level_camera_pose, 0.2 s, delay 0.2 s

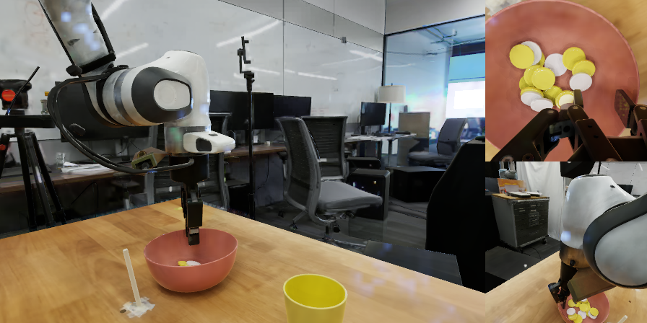R -104 230 580, 0 100 0, -28 0 96, 40. Camera 296, 0 14 99, 100 2 0
R474558395500600500472500596040

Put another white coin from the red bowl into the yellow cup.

R473553392500600500436500577040
